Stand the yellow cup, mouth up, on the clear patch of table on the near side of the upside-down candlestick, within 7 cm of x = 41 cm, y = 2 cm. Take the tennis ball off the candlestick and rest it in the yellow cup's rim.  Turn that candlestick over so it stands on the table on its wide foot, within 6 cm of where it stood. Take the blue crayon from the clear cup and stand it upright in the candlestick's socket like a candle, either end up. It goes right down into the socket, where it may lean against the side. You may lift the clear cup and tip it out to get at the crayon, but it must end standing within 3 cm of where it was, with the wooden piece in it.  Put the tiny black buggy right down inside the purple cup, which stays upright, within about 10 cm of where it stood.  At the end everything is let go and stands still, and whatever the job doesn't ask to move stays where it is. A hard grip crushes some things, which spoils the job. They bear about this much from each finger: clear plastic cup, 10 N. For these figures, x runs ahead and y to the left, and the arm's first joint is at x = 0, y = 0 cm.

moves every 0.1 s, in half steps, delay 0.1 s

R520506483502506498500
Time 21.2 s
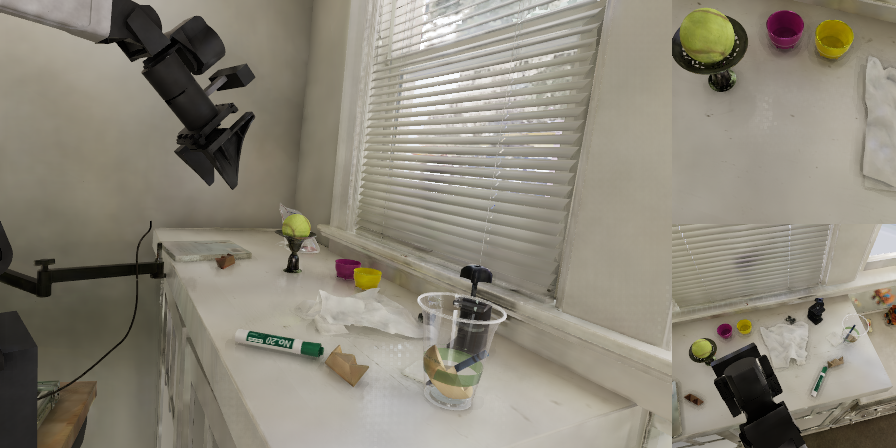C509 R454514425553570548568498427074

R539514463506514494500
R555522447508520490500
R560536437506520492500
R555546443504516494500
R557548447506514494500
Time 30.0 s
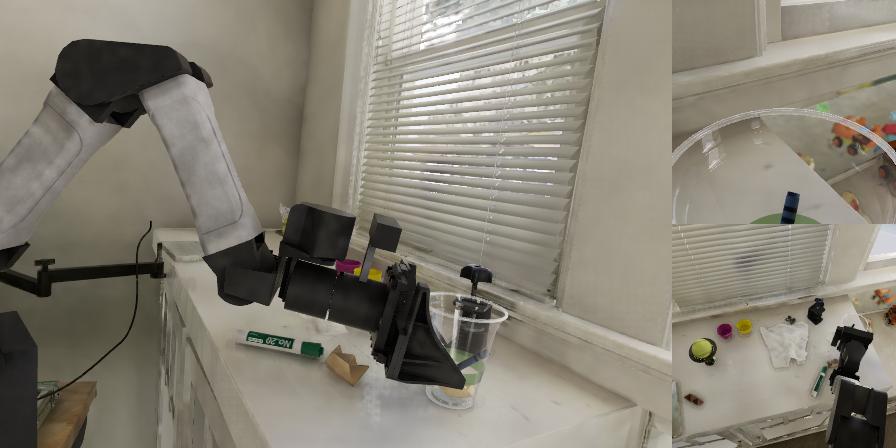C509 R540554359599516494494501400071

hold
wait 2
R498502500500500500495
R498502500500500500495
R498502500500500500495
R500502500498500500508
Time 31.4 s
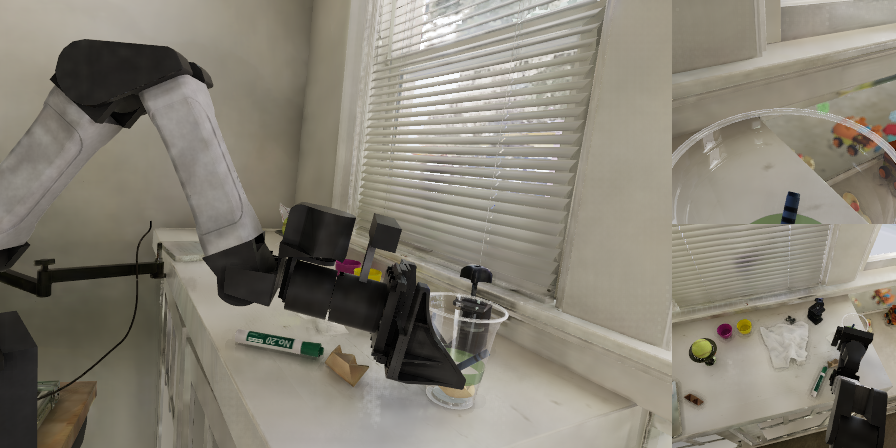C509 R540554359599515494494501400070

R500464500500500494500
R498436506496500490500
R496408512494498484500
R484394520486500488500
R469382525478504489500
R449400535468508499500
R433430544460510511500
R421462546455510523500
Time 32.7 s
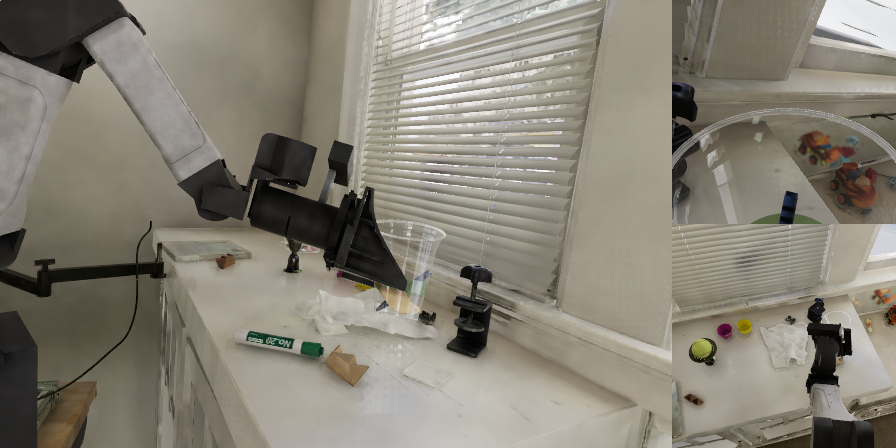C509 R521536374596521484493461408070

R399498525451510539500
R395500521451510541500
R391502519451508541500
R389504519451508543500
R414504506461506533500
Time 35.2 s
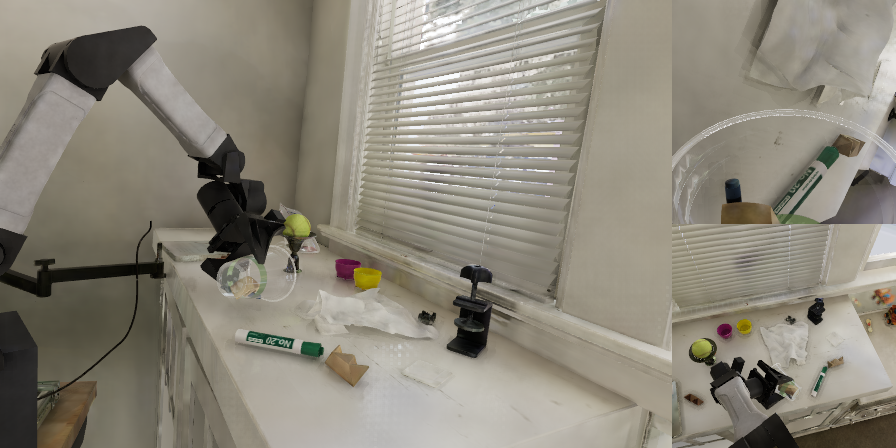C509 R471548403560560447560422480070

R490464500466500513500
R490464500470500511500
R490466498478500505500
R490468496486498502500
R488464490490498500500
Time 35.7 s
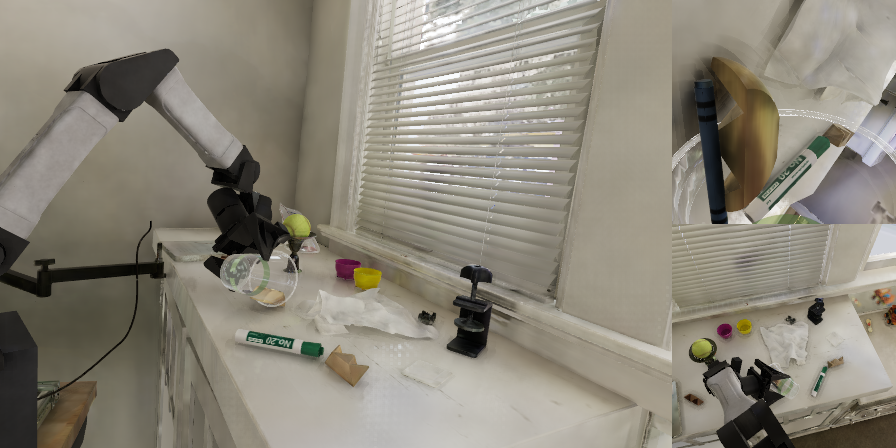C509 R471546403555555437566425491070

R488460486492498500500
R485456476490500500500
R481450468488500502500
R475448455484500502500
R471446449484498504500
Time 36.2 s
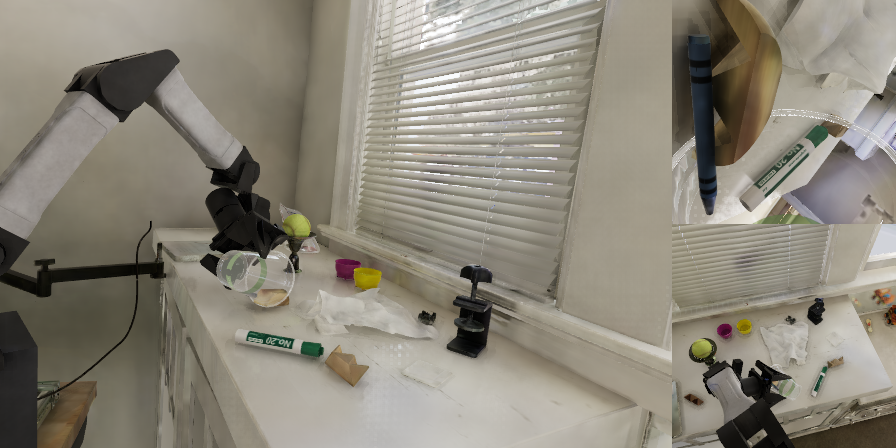C509 R469545401553553434568427496070

R469446445482498504500
R473450447484498504500
R481454458486498502500
R483458462486498502500
R485458466488498502500
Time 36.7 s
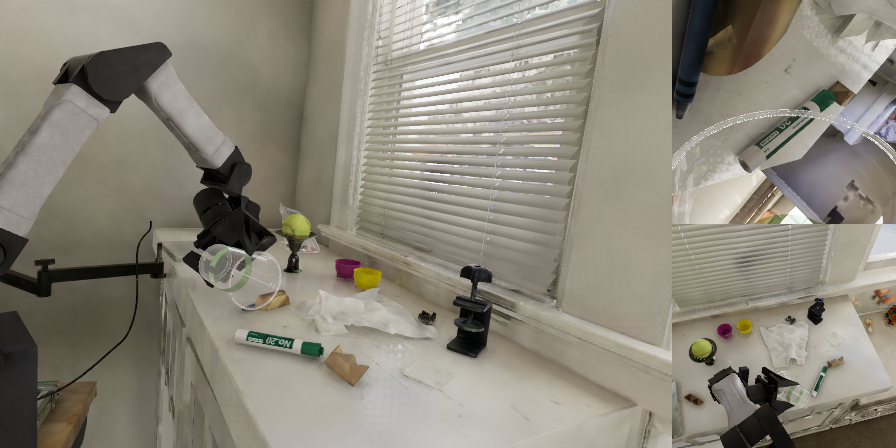C509 R465542394552550431570429502070

R485460466488498502500
R485458466490498502500
R489460474492498500500
R489460474492498502500
R489462474492498502500
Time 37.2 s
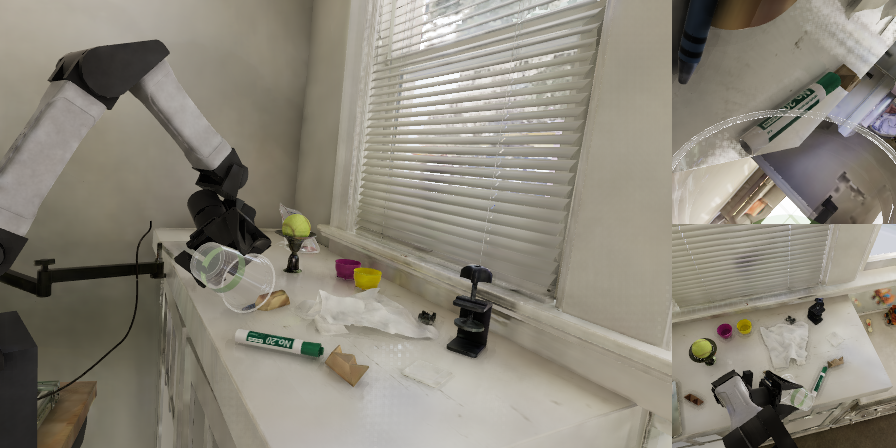C509 R463541391551548429571430505070

R487462470490500502500
R489462474492500502500
R491464480494498500500
R492464484
R492466486
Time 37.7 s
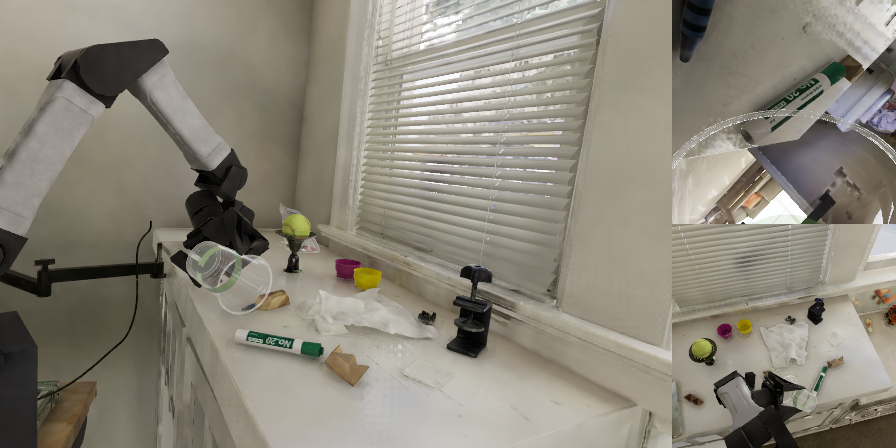C509 R463541388550547427573432506070

R494466488
R494466488
R496470490
R496480494
R498494496
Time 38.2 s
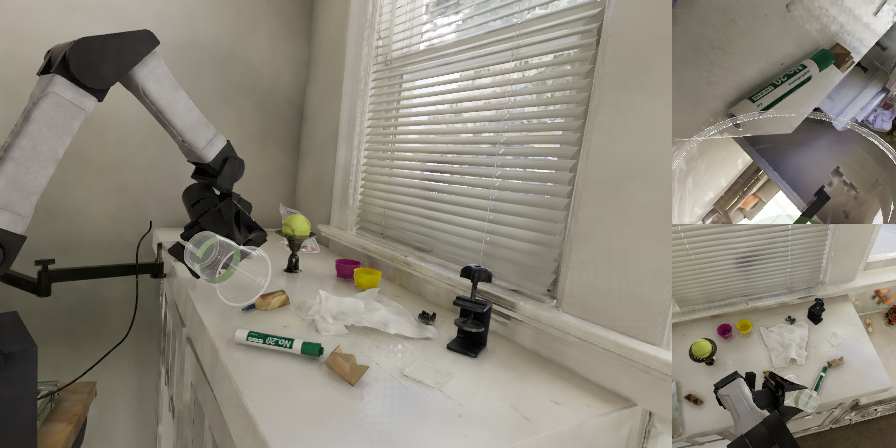C509 R462537387552546428572431507070

hold
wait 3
R500496502504500492500
R498488504508500484500
R498478504517502472500
R498468506523502461500
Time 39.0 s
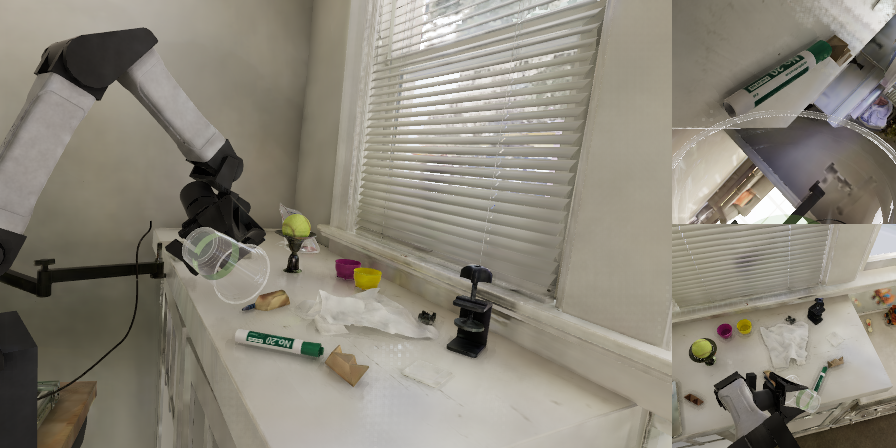C509 R462535386553544427570429508070

R506468502531502451500
R514472500533504447500
R534484499539502445500
R552492499541502443500
R572500492545502443500
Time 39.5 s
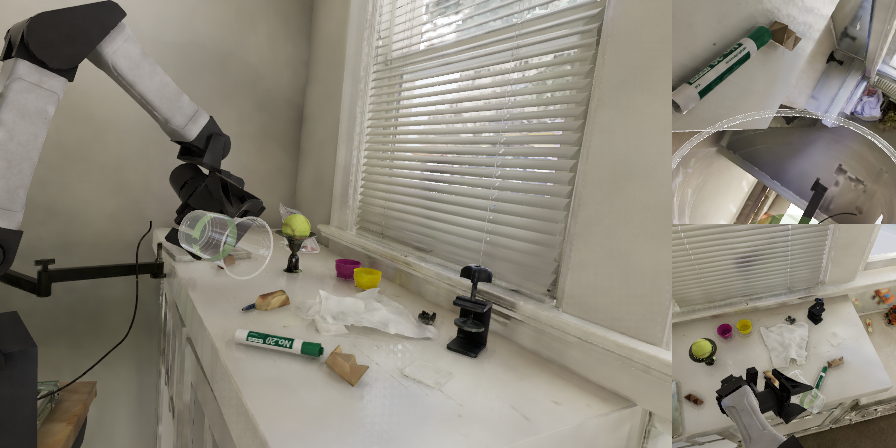C509 R463529383563540433550414495070

R586502492545500445500
R596504496545496445500
R602502501545494445500
R606498503547492445500
R610496505551490447500
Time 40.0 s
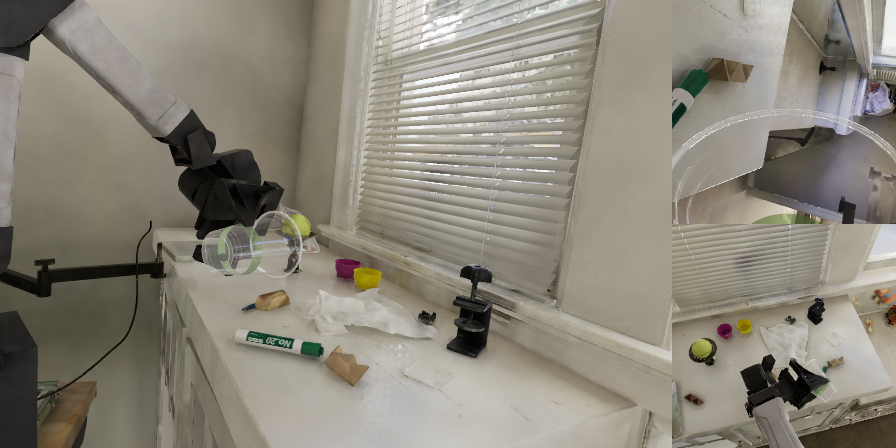C509 R475532375570535438526407476070

R610494507553486447500
R610494509555482447500
R610492509555480449500
R610492509555480449500
R608492509555480451500
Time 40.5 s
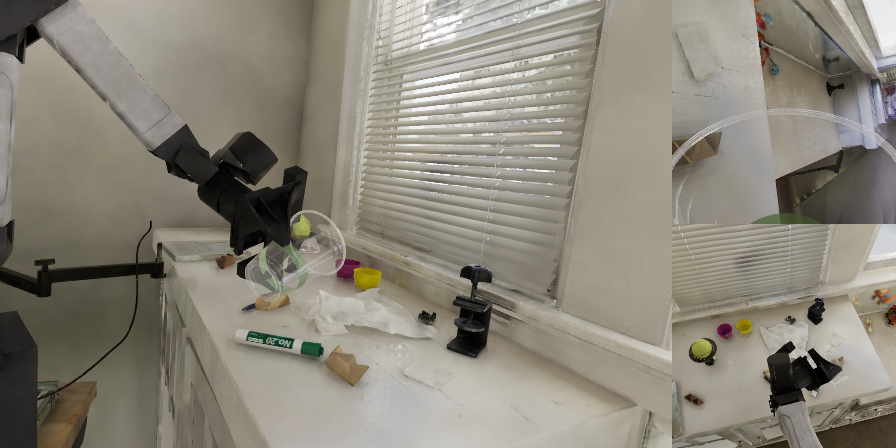C509 R491534369579532448503413451070

R606502507553478455500
R602514507553478459500
R600520507555478461500
R600518508557476461500
R602512511559476461500
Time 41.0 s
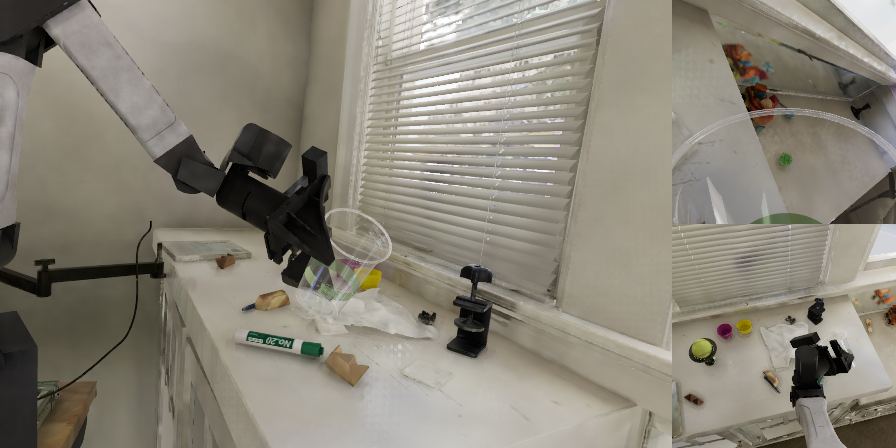C509 R504536364586529457490428432070

R604506513559476459500
R608496513561476460500
R614486515561474458500
R614480513561474458500
R612480513561474460500
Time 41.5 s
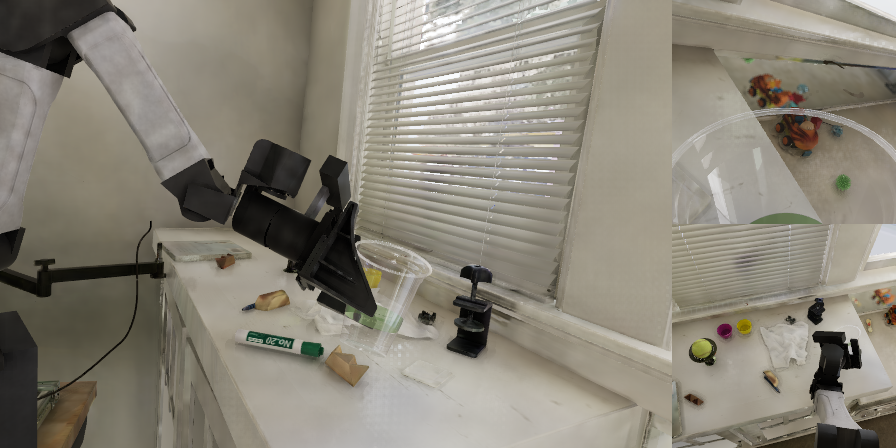C509 R517543358591528470486454413070

R608486515561474464500
R602492515559474465500
R598496516557474467500
R582506520547478473500
R567510524537480477500
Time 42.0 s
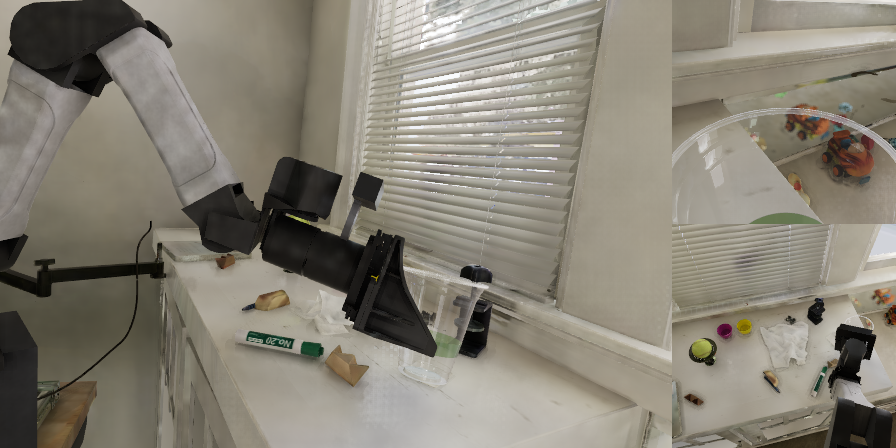C509 R533548354596523484487488402070

R553506527527482479500
R545502527518484480500
R539498521512488480500
R536492517508490482500
R534490515508490482500
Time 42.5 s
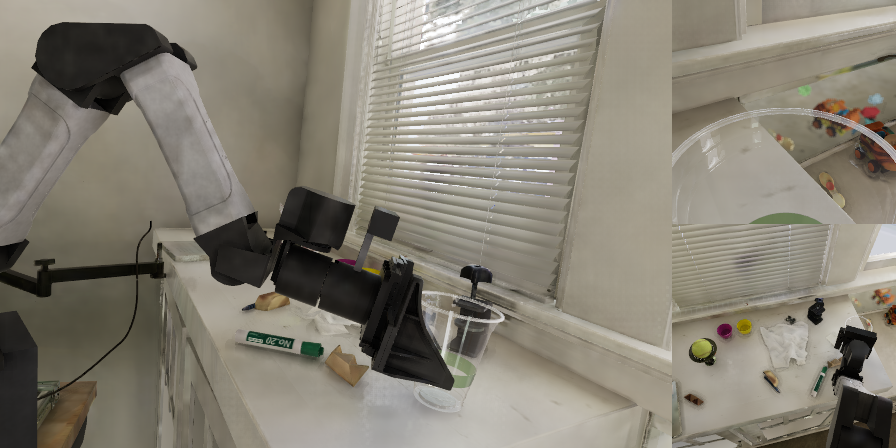C509 R536553355597523489490497401070

R532492515506492484500
R530496513506492484500
R528502515506492486500
R526504515506492488500
R524504515506492490500
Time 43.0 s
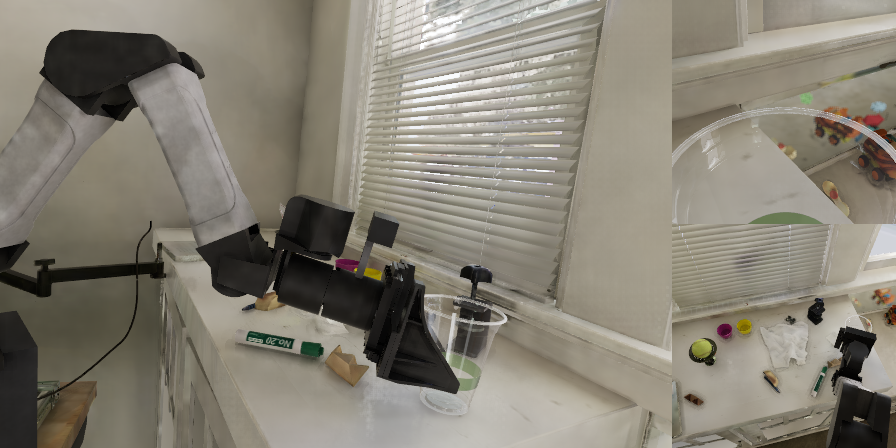C509 R538554355598519490490498401070

R522504515506492492500
R520504514506492494500
R520504514506492494500
R520504514506492494500
R520504514506492494500
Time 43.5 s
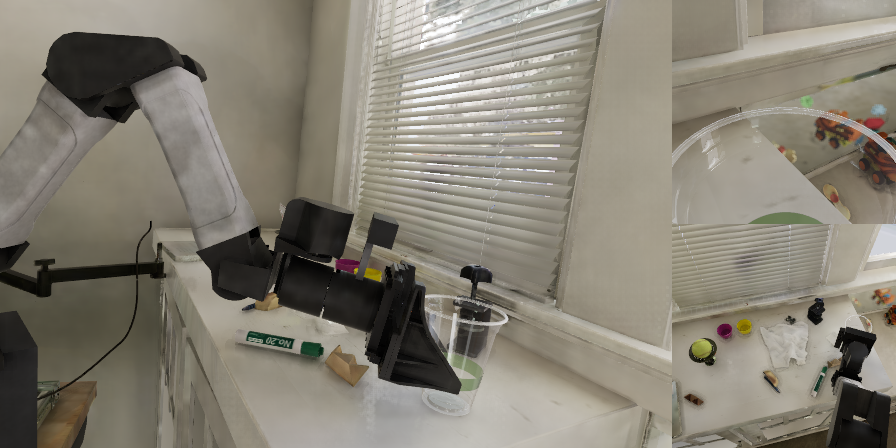C509 R539554356598518490490499400070

R516502512504492494500
R508502508504494498500
R502502506
R502502504
hold
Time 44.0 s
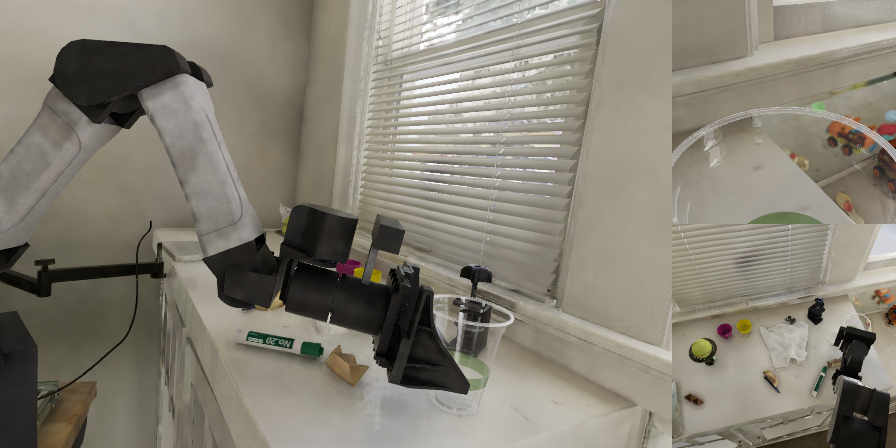C509 R540554357599516494493501400070

hold
hold
hold
R498502500498502500514
hold
hold
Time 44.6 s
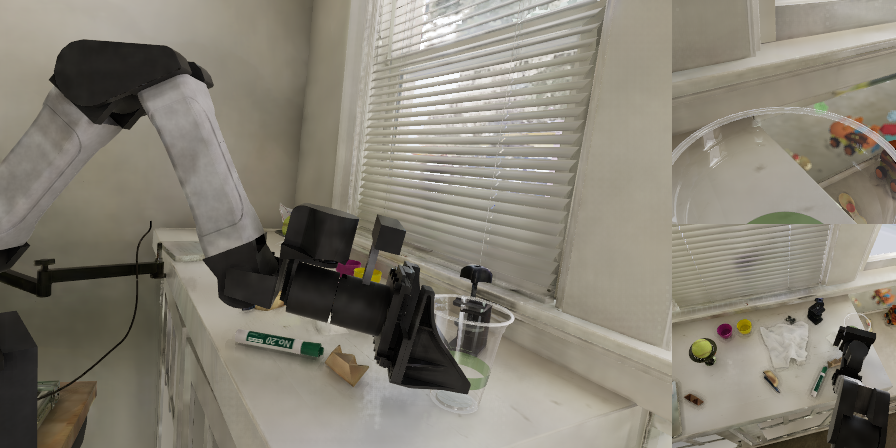C509 R541555357599516494494501400073

hold
R494496498
R488494498
R480494498
R472492499
R462484499
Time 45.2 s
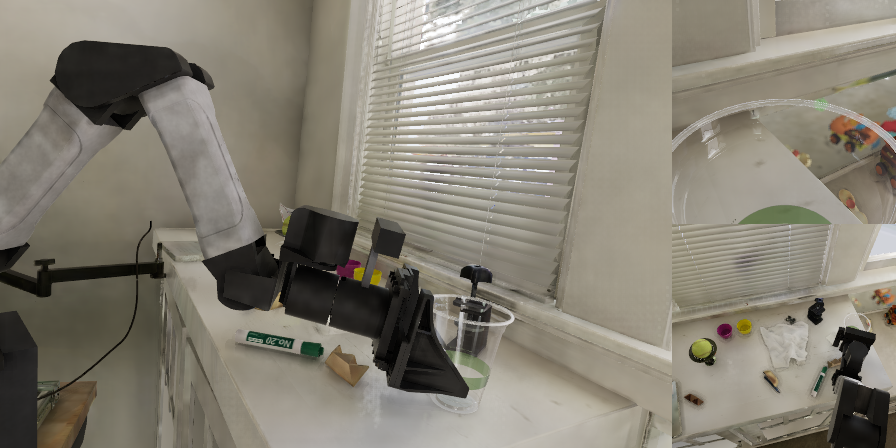C509 R540556357598517494494501400073

R458468501498502496500
R454436501498502496500
R454408501498502496500
R446386501498502504500
R436390500500502518500
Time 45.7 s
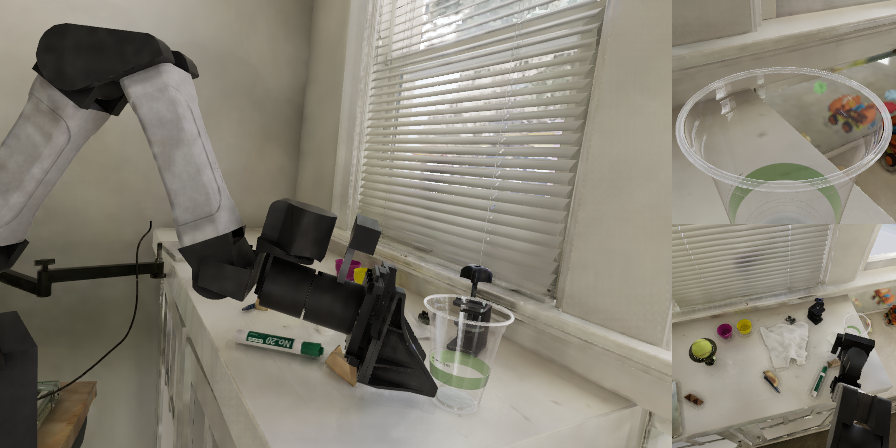C509 R531551358598520494494501400073

R422408512501498534500
R411430522501494548500
R411466538501486558500
R417484550498480560500
R418506570496470560495
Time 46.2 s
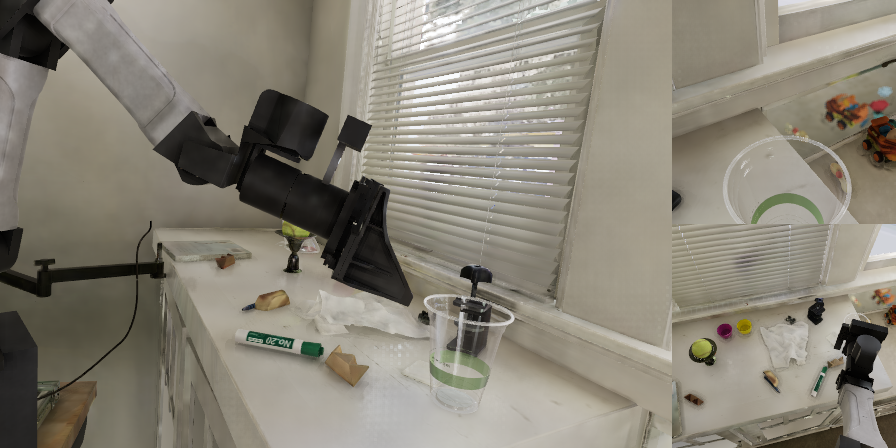C509 R522532359594534496495502400073

R416522582495462558495
R416524586493458556495
R416514584491458552500
R420502582491458546495
R422500580489458544495
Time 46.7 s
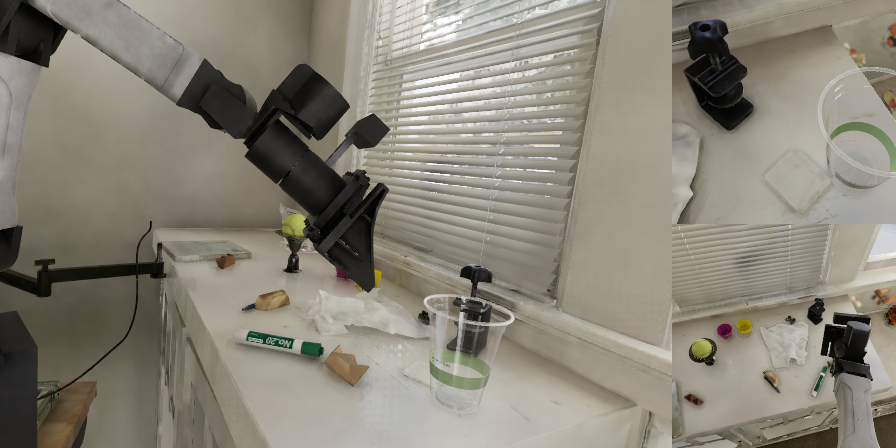C509 R511534375576563514517501401063

R422506578487458546500
R420514576485458546500
R420522576481458548495
R414528572479458549495
R416524568477458547495
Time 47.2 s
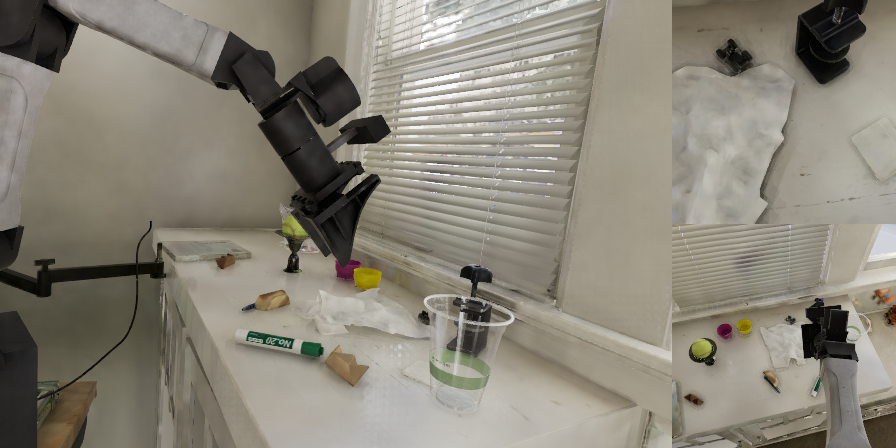C509 R502533390558578524538500408057

R416518564477460545500
R416514560473460543495
R419510556471462541495
R419510552467462539500
R425508542467466535500
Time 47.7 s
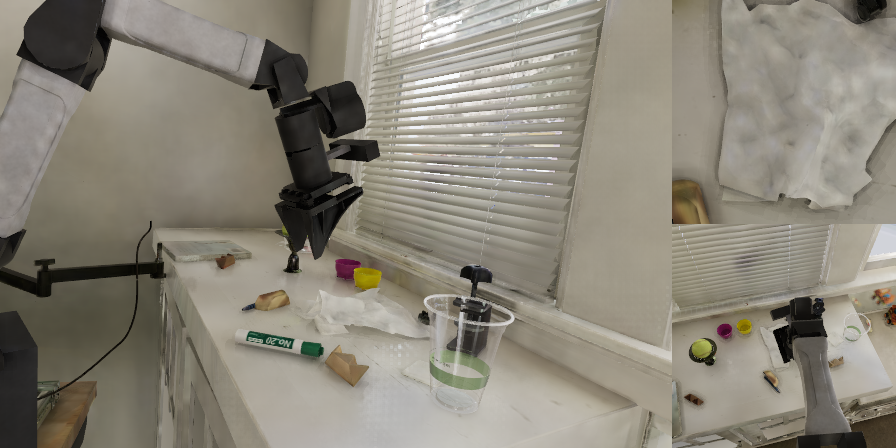C509 R491536406531591526561502421049

R438506518471474527500
R446502509473478523495
R454500503474480519495
R462498507476482515500
R464498507478482513500
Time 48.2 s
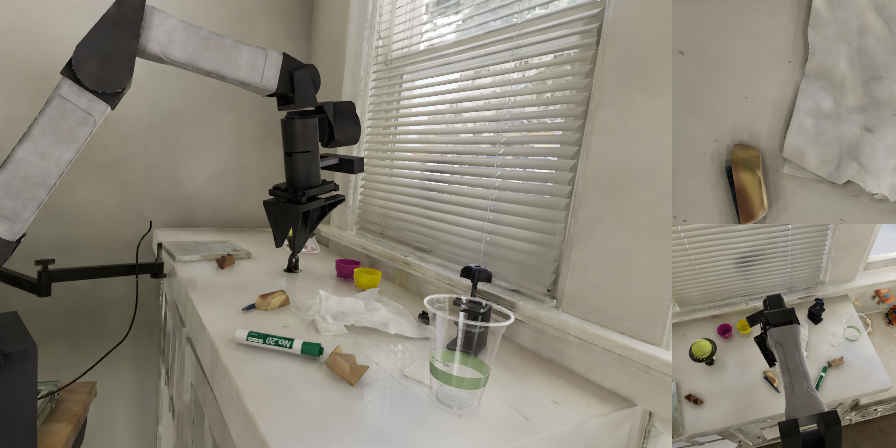C509 R483537414514597518572503431043

R468498501482486510500
R474496495484488508500
R480494494484490506500
R484494500484488506500
R482496504484488506500
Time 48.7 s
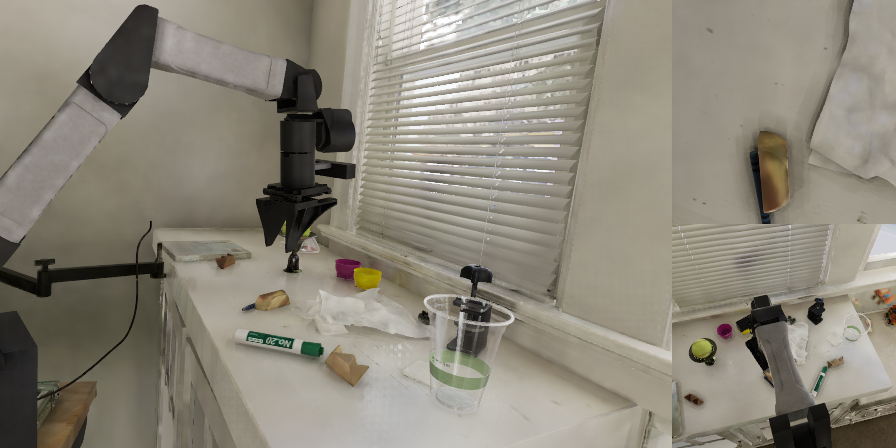C509 R479537418507599512577502436044

R480496503486486506500
R482496498488490506500
R486494492490492504500
R492494488490494502500
R494494488492494500500
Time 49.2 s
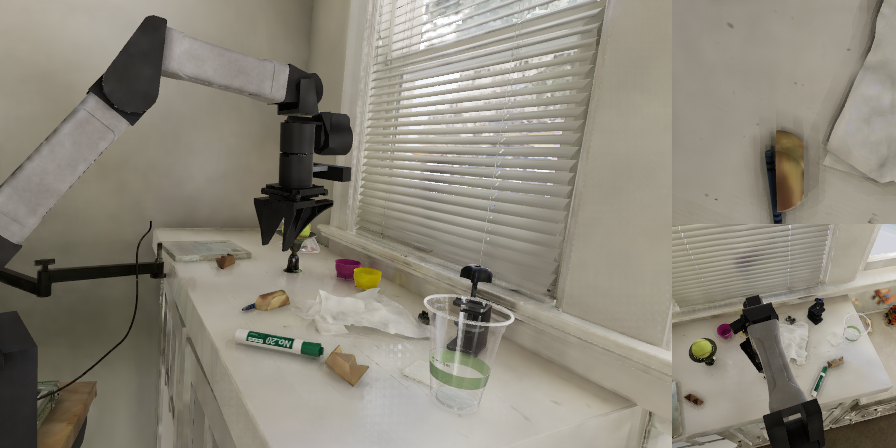C509 R477537419504600509579503439044

R494494490492494500500
R496494490492494500500
R496494492494496500500
R498496496
hold
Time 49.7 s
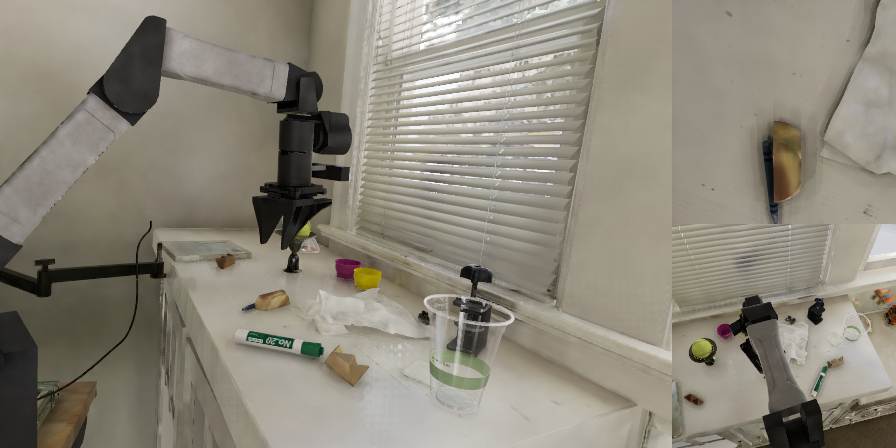C509 R477537418504600506580501440044

hold
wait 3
R506516508498500500500
R512532514
R519556524496500504500
R527570529496502504500
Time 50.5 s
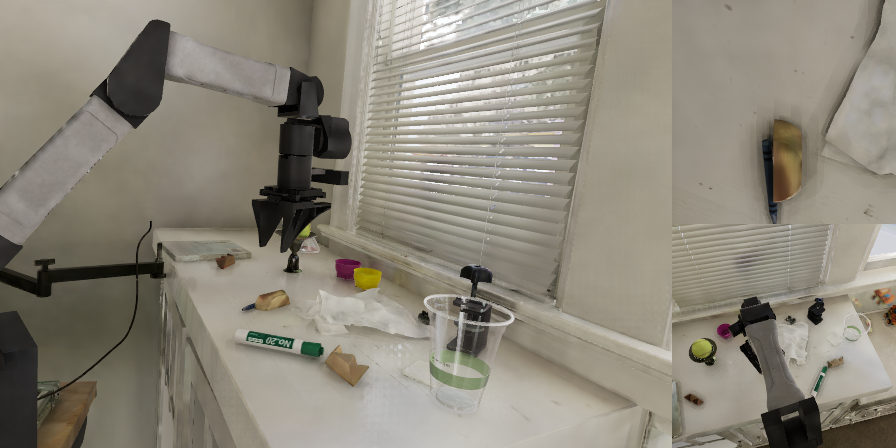C509 R477540419501600503581501441044

R529556527
R527548523500504496500
R529536523502504492500
R531534527502504490500
R529530525504506492500
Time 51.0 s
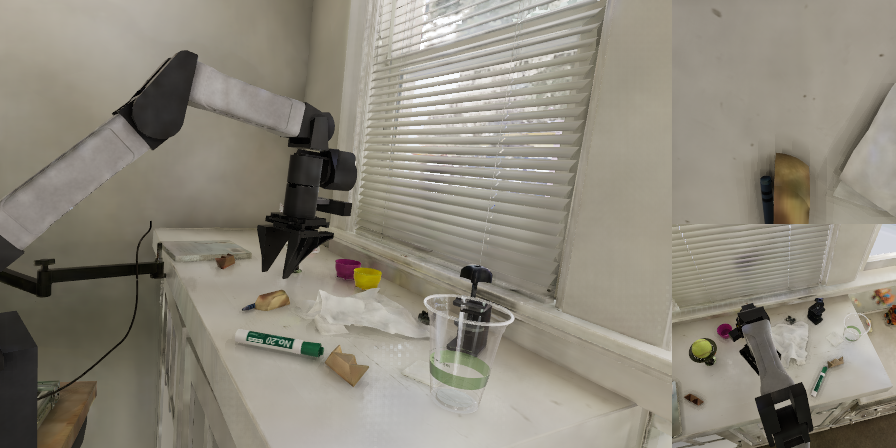C509 R479550421496600499582502442044

R523530521504506492500
R522526517504506492500
R522524517504506490500
R518528514504506492500
R516528512504506494500
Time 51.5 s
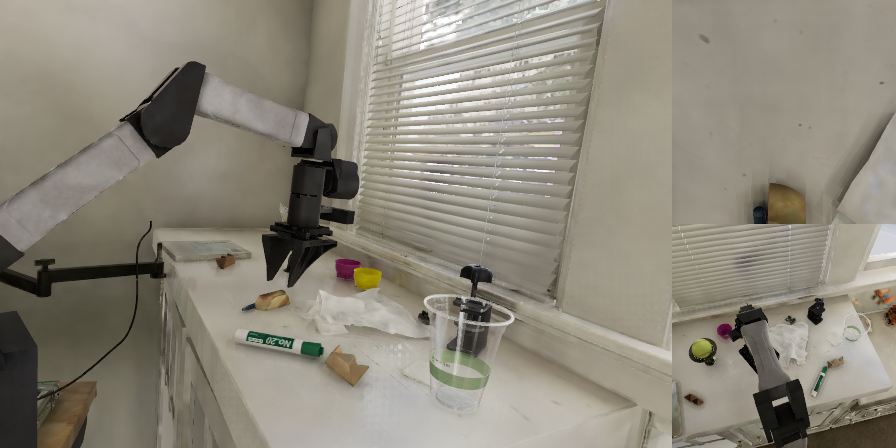C509 R481554423498600499582501442044

R512532510504506496500
R508536506502506498500
R506538506
R504534504
R504528504
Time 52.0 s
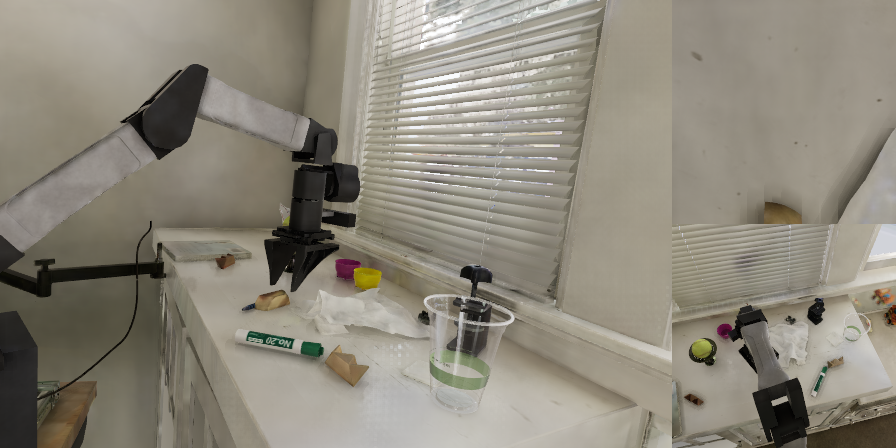C509 R482556424499600499582501442044

R504524504
R504520504
R504520504
R502516504
R504510504
